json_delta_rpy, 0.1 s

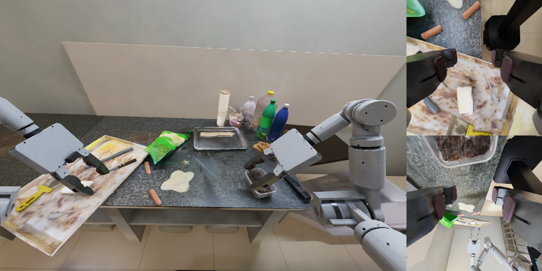R 478 -249 140, 1 58 -82, -100 0 -1, 100. L 439 461 129, -2 -40 -92, -100 6 0, 102. Base. Camera 61 1 691, 80 -2 -60, 0 -100 4

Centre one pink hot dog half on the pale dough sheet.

{"right": {"grip": 1.00}, "left": {"position": {"x": 2.4, "y": -19.3, "z": -2.8}, "rotation": {"roll": 1.2, "pitch": -0.2, "yaw": -3.5}, "grip": 0.99}, "base": {"forward": 0.0, "left": 0.0, "turn_left": -0.1}}
